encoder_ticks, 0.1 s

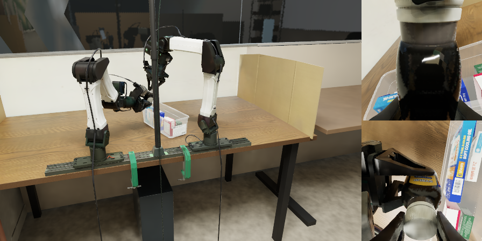R joints 38 85 89 -70 -4 11, 261 -35 247, 26 30 -92, 46 -88 -16, 29. L joints -28 85 27 45 40 31, 287 -14 166, 39 -90 -19, -88 -29 -38, 31. Camera -1024 196 577, 89 -26 -36, -29 -96 0
2479,3015,3060,1250,1998,2178,29,1732,3013,2353,2564,2498,2403,31

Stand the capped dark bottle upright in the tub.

2468,3023,3073,1251,1988,2309,18,1736,3015,2356,2570,2484,2404,20
